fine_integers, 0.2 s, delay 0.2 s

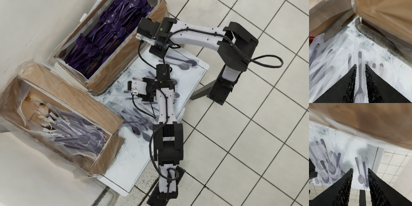R 325 -233 108, 8 4 -100, 7 -100 -3, 35. L 333 -29 45, 64 35 -68, 47 -88 -1, 22. Camera 202 21 1138, 2 -4 -100, -87 -50 0
32516,-23342,10770,-31035,-992,-1257,3534,33253,-2852,4507,-26336,-6542,-11402,2188

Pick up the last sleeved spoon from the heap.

32105,-21424,12767,-30590,1825,-49,3646,33253,-2852,4507,-26336,-6542,-11402,2076
